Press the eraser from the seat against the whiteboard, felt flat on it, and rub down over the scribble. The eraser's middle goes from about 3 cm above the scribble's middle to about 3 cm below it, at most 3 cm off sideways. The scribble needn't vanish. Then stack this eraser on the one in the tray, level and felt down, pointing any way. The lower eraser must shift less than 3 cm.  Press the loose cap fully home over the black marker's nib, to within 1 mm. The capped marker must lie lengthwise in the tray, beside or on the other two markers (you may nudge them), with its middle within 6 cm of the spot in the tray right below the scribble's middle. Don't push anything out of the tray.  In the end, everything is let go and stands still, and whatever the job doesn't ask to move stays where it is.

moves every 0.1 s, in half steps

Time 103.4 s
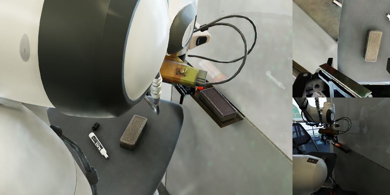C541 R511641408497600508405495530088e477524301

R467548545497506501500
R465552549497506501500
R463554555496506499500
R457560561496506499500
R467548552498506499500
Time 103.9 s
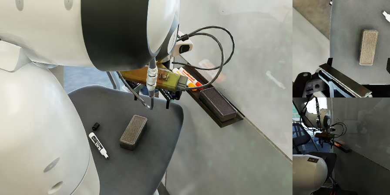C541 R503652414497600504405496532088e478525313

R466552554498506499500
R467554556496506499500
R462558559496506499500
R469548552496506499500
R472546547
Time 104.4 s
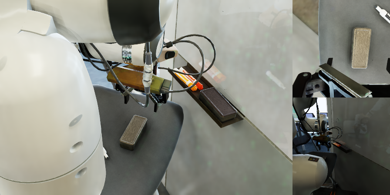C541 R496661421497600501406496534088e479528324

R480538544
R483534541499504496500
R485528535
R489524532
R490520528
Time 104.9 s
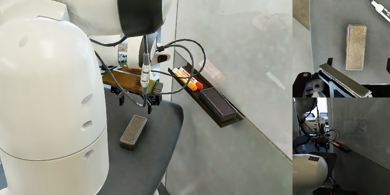C541 R492667425497600499406497535088e480531332

R493516525499502497500
R494514523
R496514524
R494514523
R495510520
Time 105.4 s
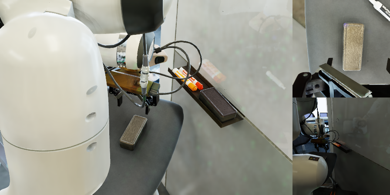C541 R490670428497600498407497536088e480532335

R498506516
R502502513
R502500511
R503498510
R502500507
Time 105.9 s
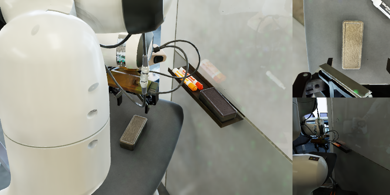C541 R490670429498600499407498536088e480533337

hold
hold
hold
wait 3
R492522480501500498500
R485546465503502497500
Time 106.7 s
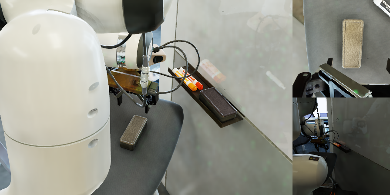C541 R490672429498600499407499536088e480533338

R480556455
R477570445
R480574444
R483566452503500499500
R490564462503500499488
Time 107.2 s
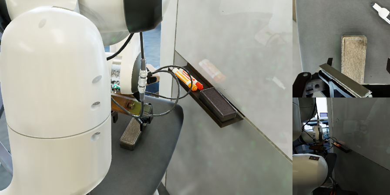C541 R486684422499600501407499537087e480535341

R496556475501502498488
R500550483501502498491
R502542488
R503536491
R503526491
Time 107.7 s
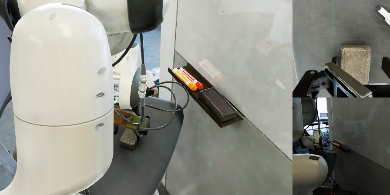C541 R485693420500600501407499537076e480539346

R505520491
R506518494
R506518494
R508520494
R508518496
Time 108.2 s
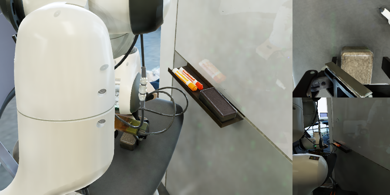C541 R485697420500600501407499537076e480540349

R508512496
R509506499
R509502499
R509500499
R509500499
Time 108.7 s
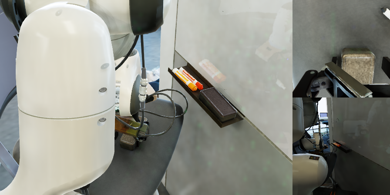C541 R485698420500600501407499537076e480541350

R507500498
R505500498
hold
hold
hold
hold
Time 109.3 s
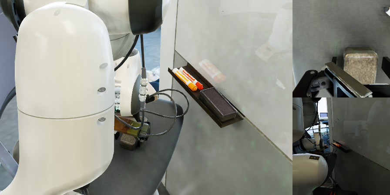C541 R486698420500600501407500537076e480541350

R500500500500500500460
R500500500500500500460
R500500500500500500460
R500500500500500500460
R500500500500500500460
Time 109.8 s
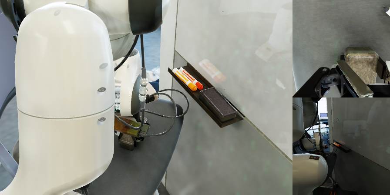C541 R486698420500600501407500537051e480541350

R501500498500500500460
R501500498500500500460
R501500498500500500460
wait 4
R503458499501494485490
R504416499500488470490
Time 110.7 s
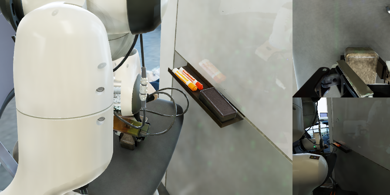C541 R487697420504600502407503536051e479540348

R509378505500484458490
R509352505500484453490
R524342511499484451490
R543344517499484449490
R557348525499484449490
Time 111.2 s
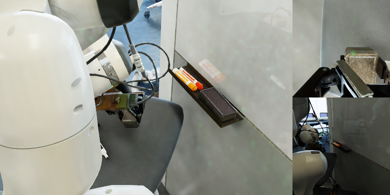C541 R490674424534594506408532523051e472532336

R563354531497486448490
R563356533498486446490
R561358537498486446490
R559358538500484447490
R557358537500484447490
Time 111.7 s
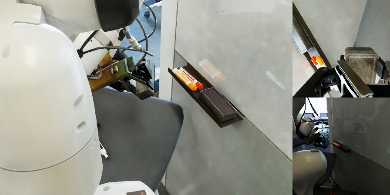C541 R501650432562578513421560513051e472529328

R557358535498484446490
R554356534498484446490
R551356535498484446490
R551354535498484446490
R552354533498484446490
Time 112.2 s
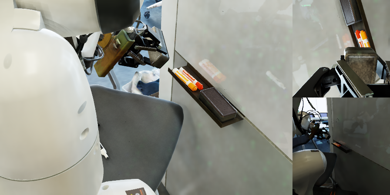C541 R512626441582553523445583507051e472528325

R552354533496484446490
R550354533496484446490
R549352530494484445490
R549352530494484445490
R551352531494486445490
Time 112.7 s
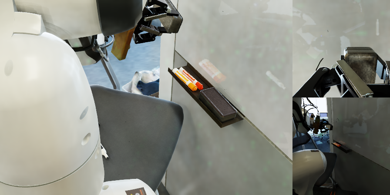C541 R521602449591522535476597503051e473527323

R564358534495488449490
R576364536494490451490
R577396528493496466490
R568428518493500478490
R550454514493502489490
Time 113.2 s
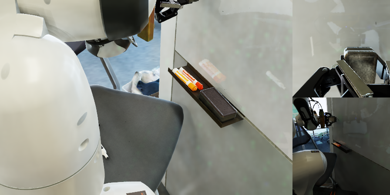C541 R532584455591500541498600503051e475527322

R537470515493502495490
R531476515492502497490
R528480516492502497490
R528482516494502498490
R528482516495502496490
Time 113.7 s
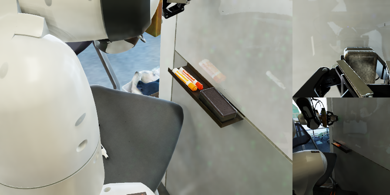C541 R536582457591500542499600503051e475527322

R528484516495502496490
R524484515494502498490
R521486512494502498490
R516486510494502498490
R514488509494502498490
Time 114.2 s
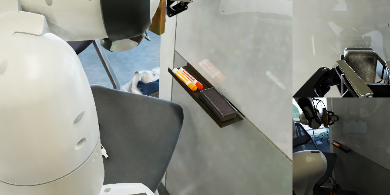C541 R538581458591499542499600503051e476527323

R512488508494502498490
R513488507494502498490
R511488506494502498490
R505492504
R501498503
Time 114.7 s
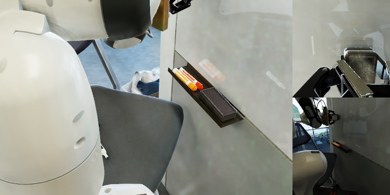C541 R540579459591499541501600500051e476527324

hold
R496504499
R497504497
R499502496
R499500496
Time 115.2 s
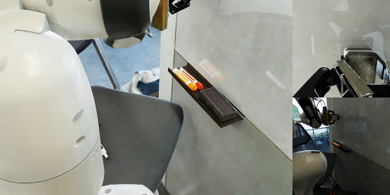C541 R539580459591499542501600500051e476528324

R501500496
R501500496
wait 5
R504498499
R510498501
R511500504
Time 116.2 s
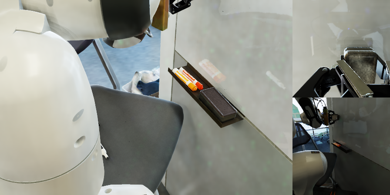C541 R540580459591500541500600500051e476528324

R514500507
R516502510
R513502511
R514504514
R517504517
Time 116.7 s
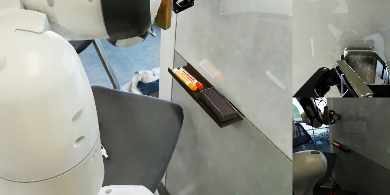C541 R542579459592500540500600501051e476528324

R515504516
R517504519
R519504519
R517504519
R521504518
